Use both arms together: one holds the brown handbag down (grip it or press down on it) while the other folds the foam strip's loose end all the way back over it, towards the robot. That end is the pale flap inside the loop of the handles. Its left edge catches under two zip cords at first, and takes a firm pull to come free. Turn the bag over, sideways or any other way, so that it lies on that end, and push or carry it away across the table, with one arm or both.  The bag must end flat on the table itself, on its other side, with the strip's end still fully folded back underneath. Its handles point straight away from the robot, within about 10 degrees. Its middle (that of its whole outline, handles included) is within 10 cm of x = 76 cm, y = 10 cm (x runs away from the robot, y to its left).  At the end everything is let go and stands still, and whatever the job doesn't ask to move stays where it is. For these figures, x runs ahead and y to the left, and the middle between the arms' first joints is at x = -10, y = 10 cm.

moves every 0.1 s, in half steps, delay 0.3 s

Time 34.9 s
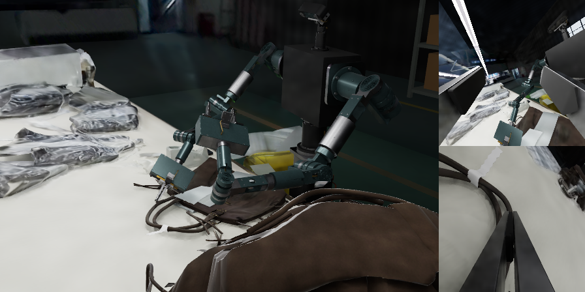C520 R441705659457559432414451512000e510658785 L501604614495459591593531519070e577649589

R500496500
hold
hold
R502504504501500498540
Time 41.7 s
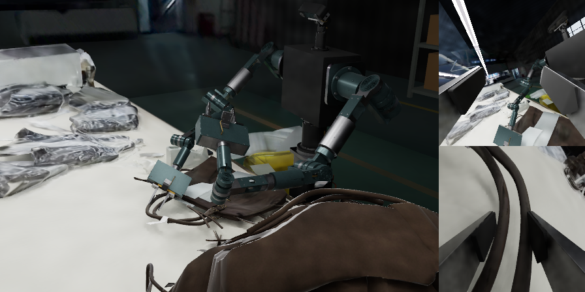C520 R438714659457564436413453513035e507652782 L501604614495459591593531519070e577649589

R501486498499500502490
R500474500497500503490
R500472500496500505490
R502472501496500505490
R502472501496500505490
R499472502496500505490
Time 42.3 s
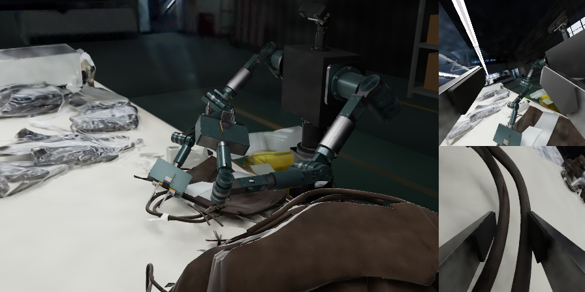C520 R438710659456562435413452513035e507653784 L501604614495459591593531519070e577649589

R500472500495498503490
R502474501496498505490
R499486502
R500484500497500503490
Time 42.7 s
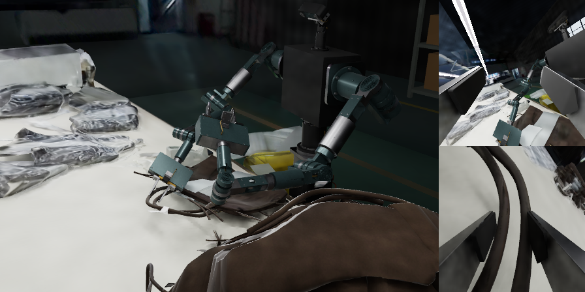C520 R439703659454558433415450515035e506654787 L501604614495459591593531519070e577649589

R502474501496500505490
R502472501498500506490
R502472501498500506490
R502472501496500505490
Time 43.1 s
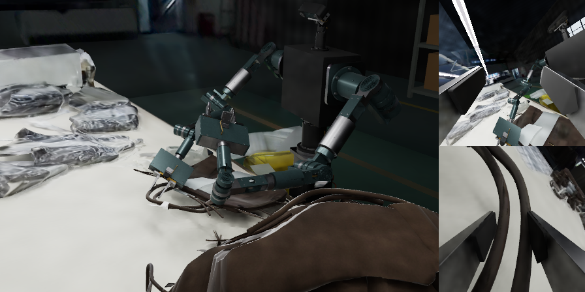C520 R439699659452556432416448516035e505655789 L501604614495459591593531519070e577649589

R500472503496500505490
R502472501496500505490
R502472501496500505490
R502484501
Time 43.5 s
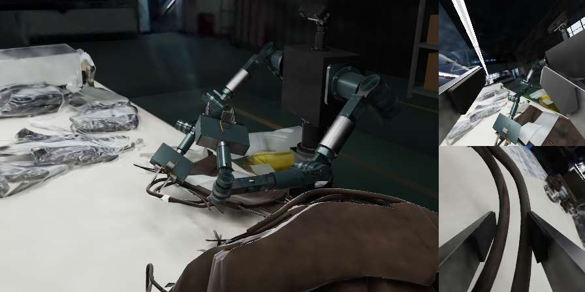C520 R439692660450552431418445518035e505656792 L501604614495459591593531519070e577649589

R502484501499500504490
R502476501498500506490
R502472501495498506490
R502472504496498505490
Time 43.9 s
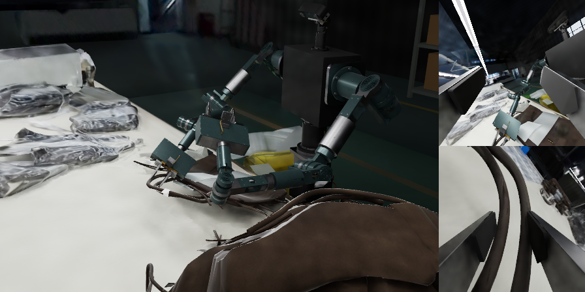C520 R440689660449549430420443519035e505657793 L501604614495459591593531519070e577649589

R502474504498500506490
R502472501496500507490
R502472501496500505490
R502472504496500505490
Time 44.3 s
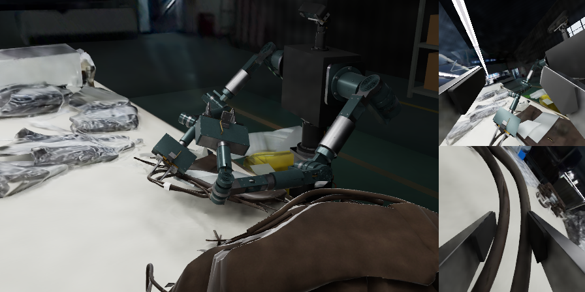C520 R440683661447545428422441521035e505657795 L501604614495459591593531519070e577649589

R502484501
R502484501499500504490
R503474503498500506490
R503472503496500507490
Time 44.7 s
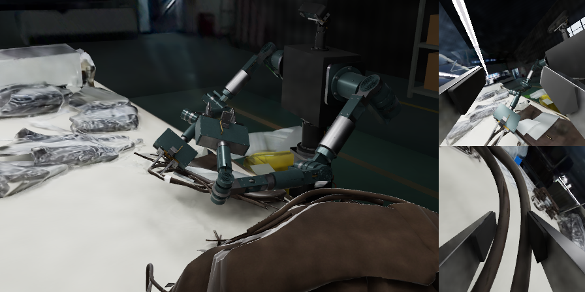C520 R441677661446541427424439523035e505658796 L501604614495459591593531519070e577649589

R503472503496500507490
R503472503496498505490e492496509
R502472504496498505490e492496509
R502472504496500507490
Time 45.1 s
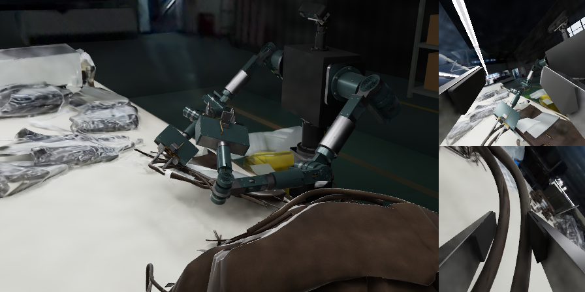C520 R442671662443537426427437525035e505659798 L501604614495459591593531519070e577649589

R503472503496500507490
R502484501
R500484503499500504490
R503476503498500506490
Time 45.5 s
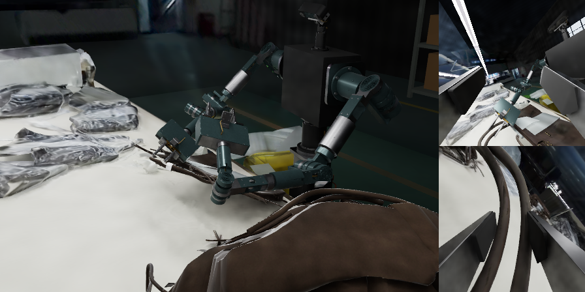C520 R443666662443532425429435526035e505659799 L501604614495459591593531519070e577649589

R503472503498500506490
R505472504498500506490
R505472504496500507490
R505474504496500507490
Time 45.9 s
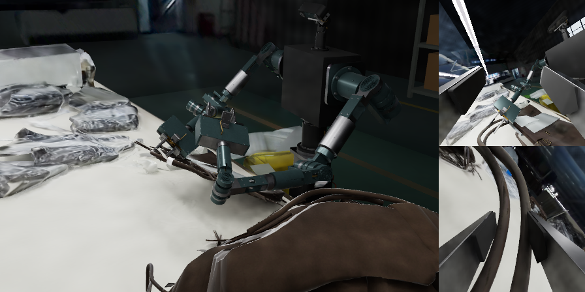C520 R443662663442529424431434528035e505660800 L501604614495459591593531519070e577649589

R503474503496500507490
R502472504496498507490
R503484503
R502484504499500504490
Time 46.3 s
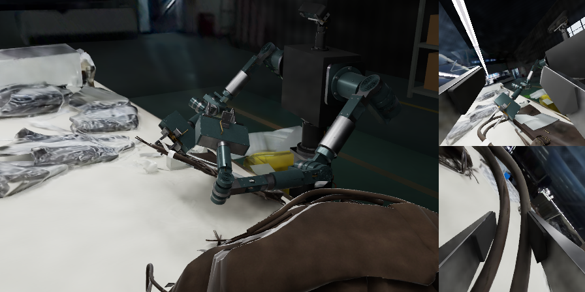C520 R444656664440524424434431530035e505661801 L501604614495459591593531519070e577649589

R505474504498500506490
R505472504496500507490
R505472504496500507490
R505472504496500507490
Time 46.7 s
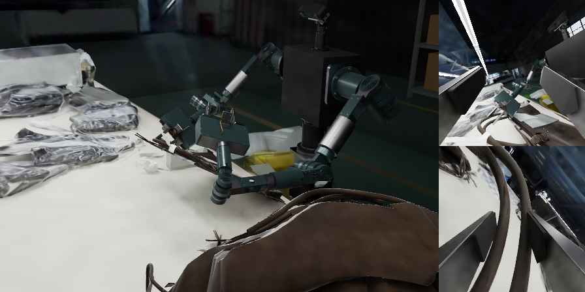C520 R445651664440520423436430532035e505661802 L501604614495459591593531519070e577649589

R503472505496500507490
R506474505496500507490
R505472504496500507490
R503484503
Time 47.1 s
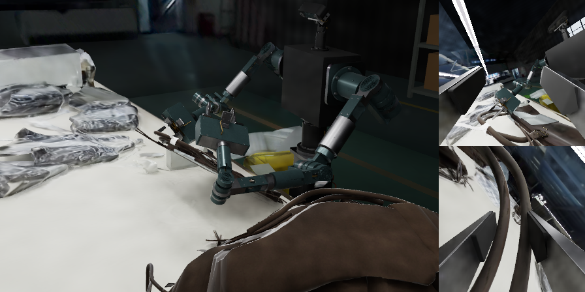C520 R446645665439515422439429534035e506662802 L501604614495459591593531519070e577649589

R503484503499500504490
R505476504496500507490
R506472505496500507490
R506474508498500509490
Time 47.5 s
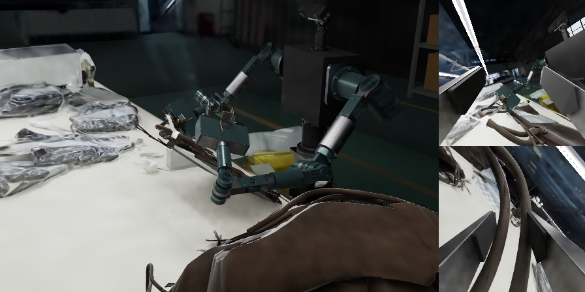C520 R447640666438510422442428537035e507663803 L501604614495459591593531519070e577649589

R505474507497500510490
R506474505496500507490
R506474505496500507490
R506474505498500509490
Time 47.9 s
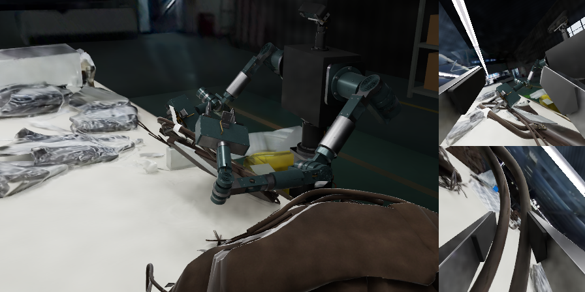C520 R449635667438505422445427539035e507663803 L501604614495459591593531519070e577649589

R505484504
R503484505498500506490
R506476505495500509490
R508474506497500510490
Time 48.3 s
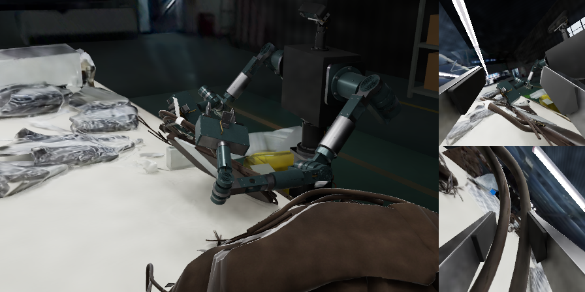C520 R450630668438500422448425541035e508664804 L501604614495459591593531519070e577649589

R509474508498500509490
R509474508497500510490
R508474506495500509490
R508476506496502507490
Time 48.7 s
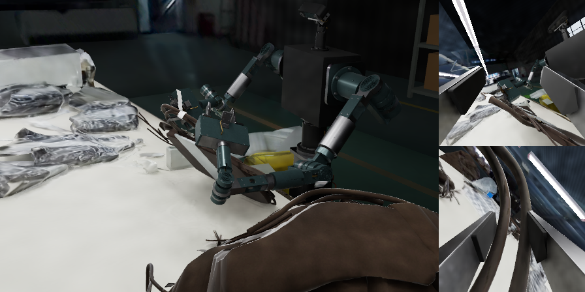C520 R452625669438494422451425544035e509665804 L501604614495459591593531519070e577649589

R506474508497502510490
R503486505499500507490
R506486505499500507490
R509478508497500510490
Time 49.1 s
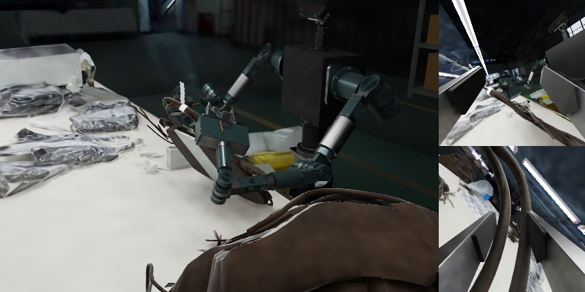C520 R453620672438488422455424548035e510667805 L501604614495459591593531519070e577649589

R511476509497500510490
R511476509497502510490
R511476509495502509490e518514497
R510478510497502510490
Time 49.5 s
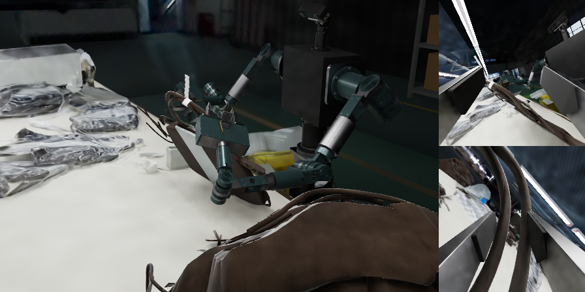C520 R455615673440482422459424550035e512668805 L501604614495459591593531519070e577649589

R511476509496500512490
R508484506496500507490
R506486508496502507490
R512480510496502512490
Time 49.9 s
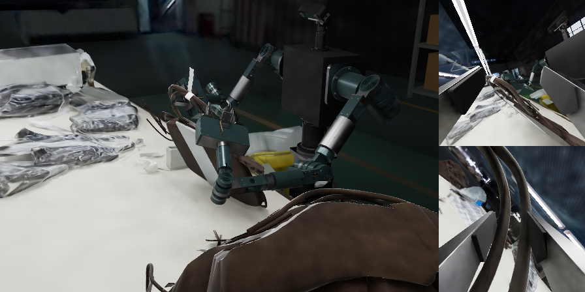C520 R458610675440475424464423553035e514670805 L501604614495459591593531519070e577649589

R514480511496502512490
R514480511496500512490
R514480511494500511490
R512482510495502509490
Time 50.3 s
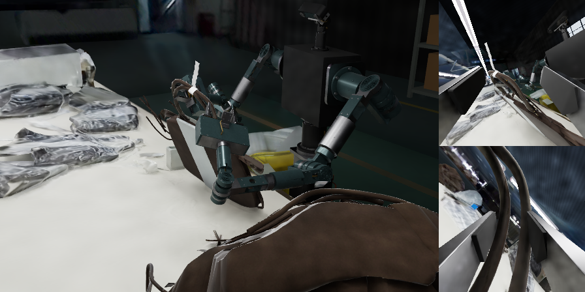C520 R460606677442468425469424557035e518672805 L501604614495459591593531519070e577649589

R514484511495502509490
R515482513494502511490
R515484513494502511490
R515484513494500511490
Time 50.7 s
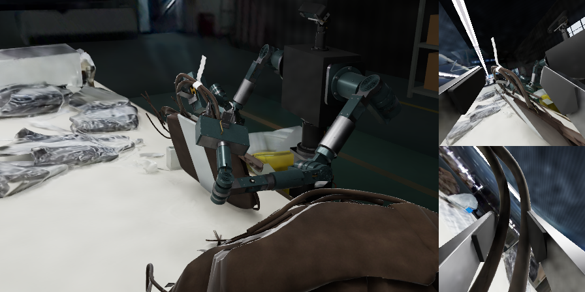C520 R463602679444460427474425560035e522675804 L501604614495459591593531519070e577649589

R517486514494500511490
R517488517494500511490
R516488515492498509490
R514488514492498509490
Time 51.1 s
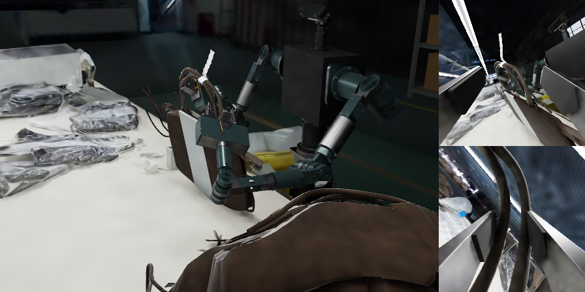C520 R467598682448452429480426564035e527678804 L501604614495459591593531519070e577649589

R506494508496500505490
R508492509497494503490
R515484513495488506490
R514482514496486507490
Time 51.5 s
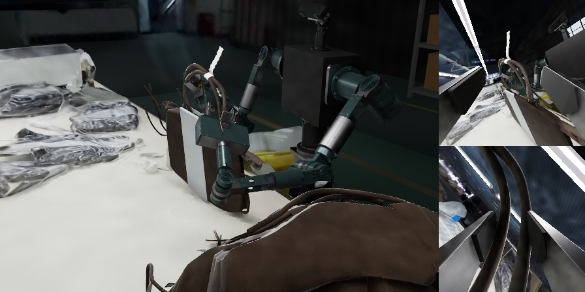C520 R471596685452445431485428568035e532680804 L501604614495459591593531519070e577649589

R505484507498482506490
R500482503496478505490
R497486503497472503490
R499490504499466502490
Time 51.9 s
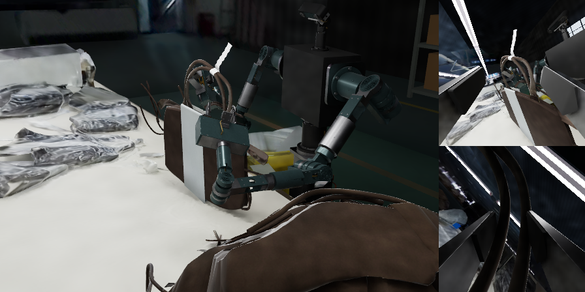C520 R474593687462441429480430568035e527679809 L501604614495459591593531519070e577649589

R496496505502466501490
R495498503502466504490e428440544
R495498503500466503490e435440535
R495498503502466501490
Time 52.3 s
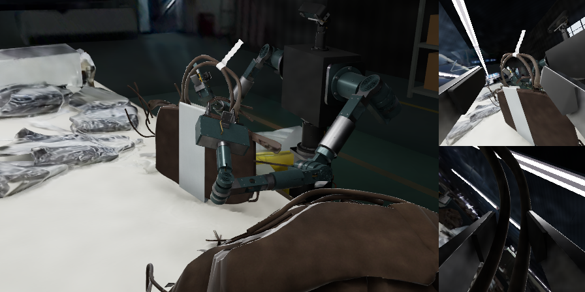C520 R474590688480439423464431563035e513671818 L501604614495459591593531519070e577649589

R497498503502466501490
R497496503499464502490
R497496503497464500490
R497494503497466500490
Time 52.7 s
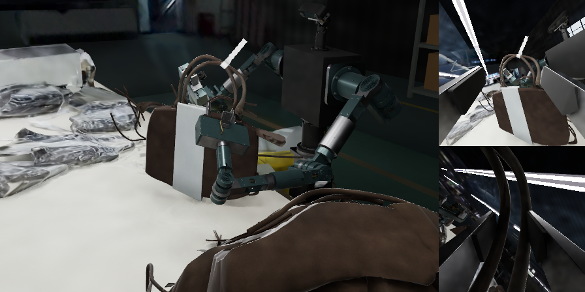C520 R474590689503440420449431551034e500659824 L501604614495459591593531519070e577649589

R497494503496466502490
R497492503494466501490
R499492502496466499490
R497494500496464499490
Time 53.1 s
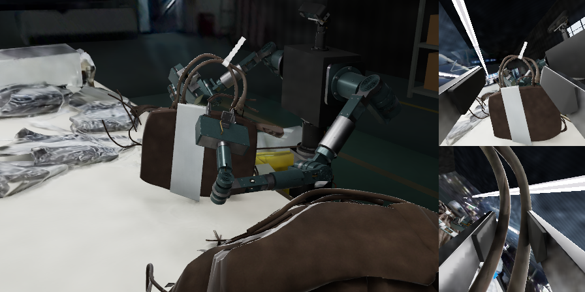C520 R474590690528438427435431533035e493650818 L501604614495459591593531519070e577649589

R499492502494466501490
R498490499496466499490
R500490500497464497490
R499490502498466499490
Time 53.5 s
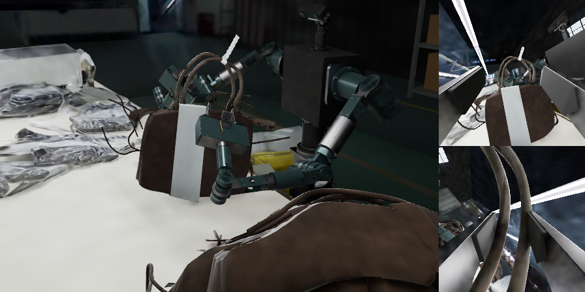C520 R475590691545436438428433518035e490642806 L501604614495459591593531519070e577649589

R500488497497482500490
R499490494
hold
hold
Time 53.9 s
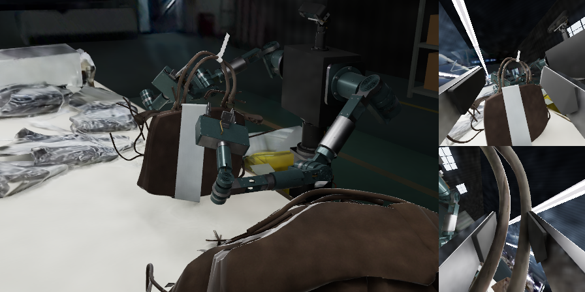C520 R475589692558435452425434500035e490631790 L501604614495459591593531519070e577649589

hold
hold
hold
hold
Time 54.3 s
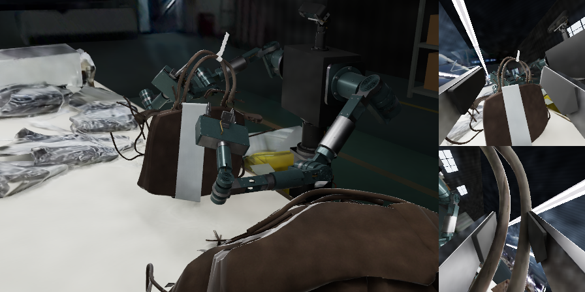C520 R475588692559434453425434500035e491629788 L501604614495459591593531519070e576649590

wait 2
L479500519e486496511
L428502576506500499500e452486546
L380498647508502499500e418472585
L366496711504506498500e403454612
L387490743498510499500e410442620
L425488725494510501500e430442608
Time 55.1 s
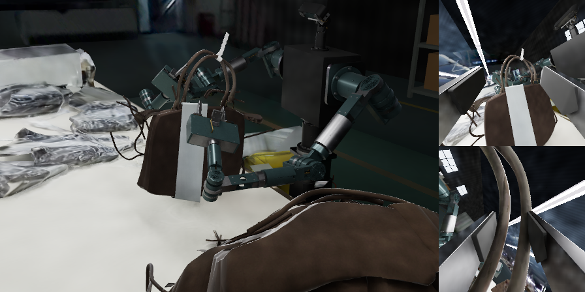C520 R475588692559434453425434500035e491629788 L485605630494456590594529520070e568645600

L464490651496508502500e460462571
L492494558e486484527
L500498510
hold
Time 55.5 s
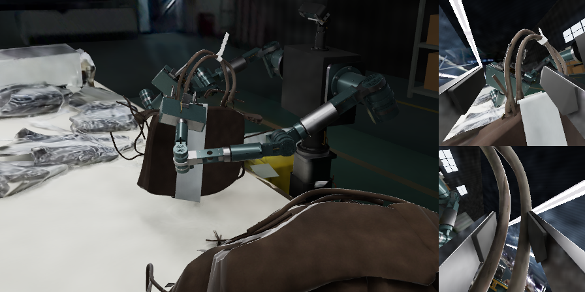C520 R475588692559434453425434500035e491629788 L468604672499459591595529514070e554637618

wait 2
L496490530497500500500e500506510
L495466591e500516531
L502458602e501522537
L507480552e502512517
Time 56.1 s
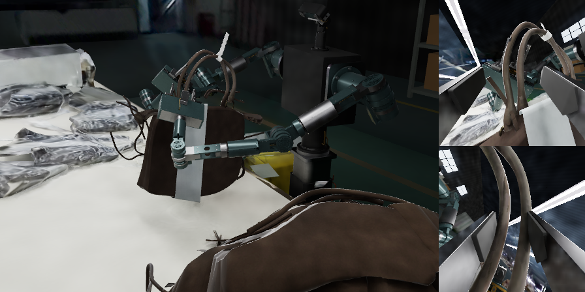C520 R475588692559434453425434500035e491629788 L467604677500459591594530513070e552635622

L504496511
hold
hold
hold
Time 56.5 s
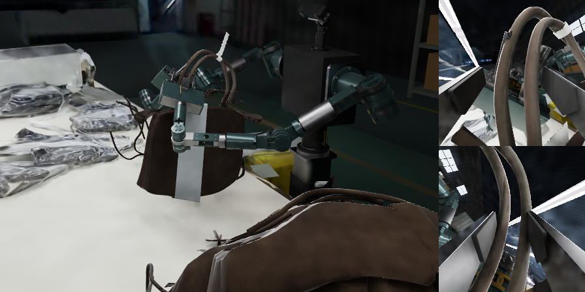C520 R475588692559434453425433500035e490629788 L467597691501460592594531513070e551637626

hold
L500500500502500501460
L500500500502500501460
L497500500500500497460
L497502500501500496460
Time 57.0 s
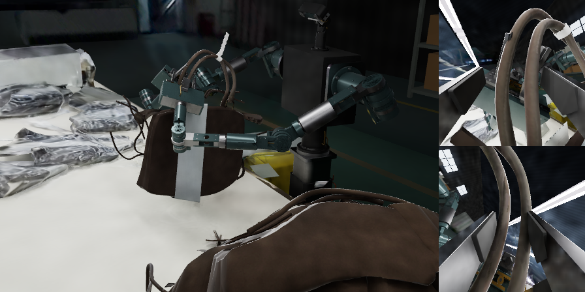C520 R474588692558434453425434500035e490629788 L468597691501460592594532513059e552637626

L497500500501500496460
L497500500500500497460
hold
hold
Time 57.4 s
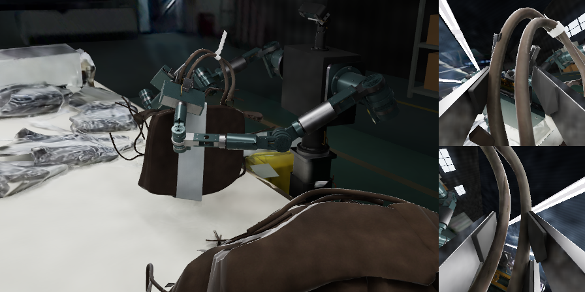C520 R473588692557433452424435500034e490629788 L468597692502460591593533513047e552637626

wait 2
R503502500499500502526
R503500500499500502526
R503500500500500500517
R506502499 L496500499
R506502499 L496500499
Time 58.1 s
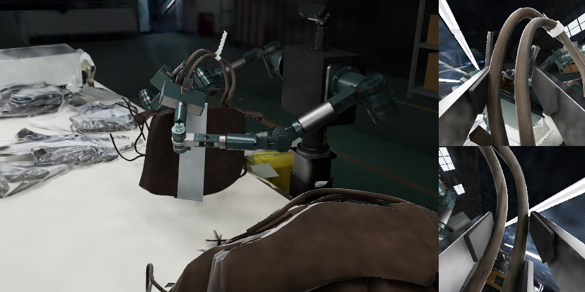C520 R472587692557433452424435502050e490629788 L469598692503460592594533512046e552637626

R506502499 L494500501
R506502499 L493500499
R506502499 L496500499
R506502499 L496498499
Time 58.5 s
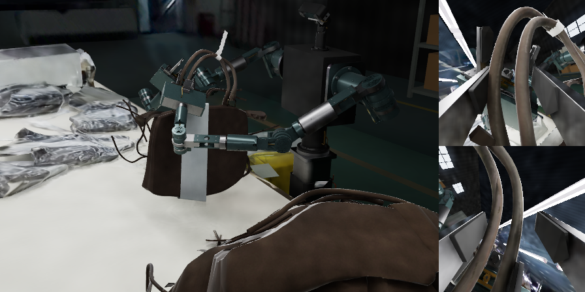C520 R472587692556433452424435503058e490629788 L469598692503460591594532511046e552638627

R507502498 L496500499
R507502498 L494500501
R506504499 L494500498
R506502499 L496500499
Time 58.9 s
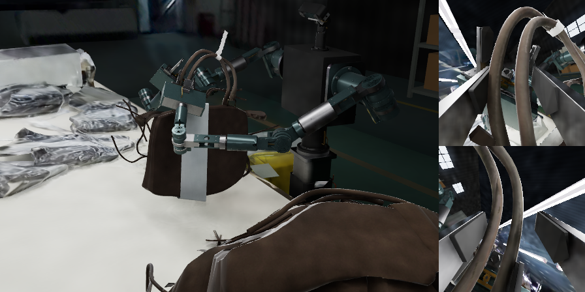C520 R472587692556433452424435503058e490629788 L469598692503460591594532511046e552638627

R504502498 L494500501
R506502499 L496500499
R506502499 L496498499
R507502498 L496498499
R507502498 L494500501
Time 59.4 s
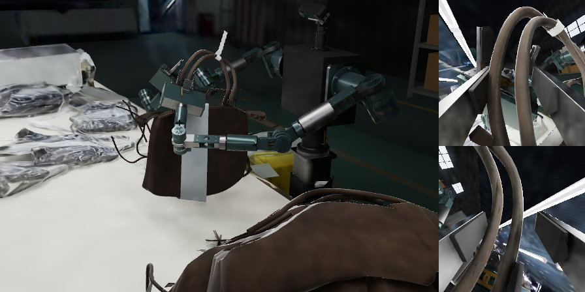C520 R472587692556432452424435504058e490629788 L469598692503460591594532511046e552638627

R506504499 L496500499
R506502499 L496500499
R507502498 L494500501
R506502499 L496498499
R506502499 L496500499
R495504509503500500500e498508509 L494500501
R470512540501506498500e494530539 L494500501
R446518575500514497500e493552569 L496500499
R438520592501520498500e498562588 L497498495
R442524590502520501500e501554584
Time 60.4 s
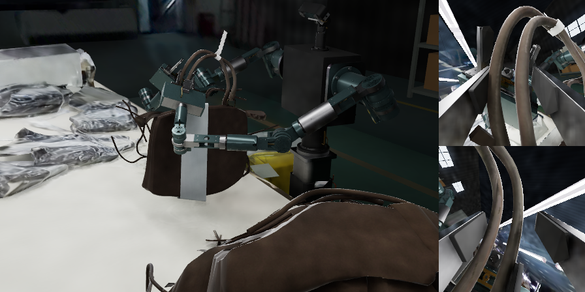C520 R472587695557433452425434503059e490633793 L467599693501460592594531513046e552638627

R465518562502514501500e504534555
R485508524e503514525
R498504506
hold
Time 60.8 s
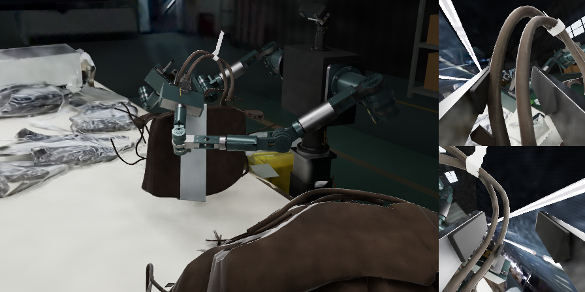C520 R461591711550433445426434512059e490641805 L467599691500460592594531514045e552638626

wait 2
R498498499e500500497
R491490498497504497500e501500498
R481480498494510495500e502504501
R471472497492514494500e503506500
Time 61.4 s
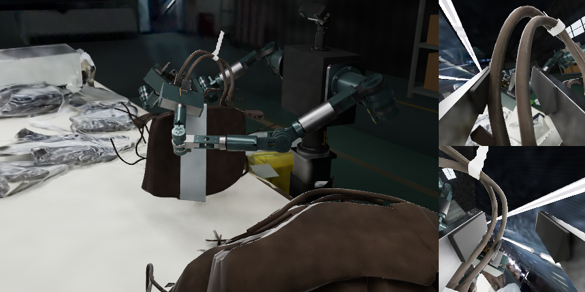C520 R460591713549434444426434513059e490643808 L467599691500460592594531514045e552638626

R460464498489518491500e504508498
R452458502487522487500e506510499
R444452506487526484500e506512502
R434450511487528484500e507512501
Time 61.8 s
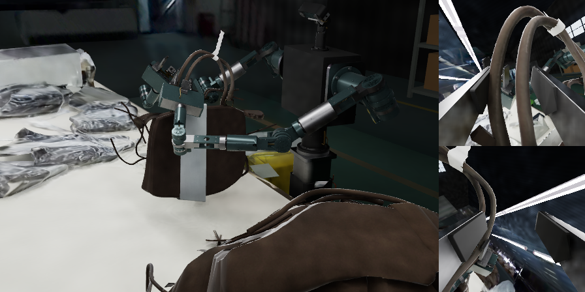C520 R453585712539428443425439525059e490644808 L467599691500460592594531514045e552638626

R426448517487530481500e507512498
R419448524486534479500e509516502
R415454531486534476500e510516500
R409460539487534474500e510516500
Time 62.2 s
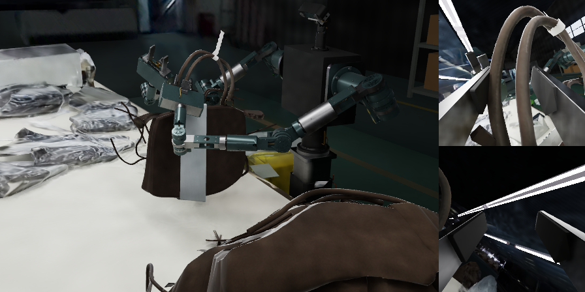C520 R438574714516418445426453548059e492647808 L467599691500460592594531514045e552638626

R405468547489534473500e510516500
R405474554491534470500e512518502
R406484558494532467500e512520502
R410496563495530468500e512518502
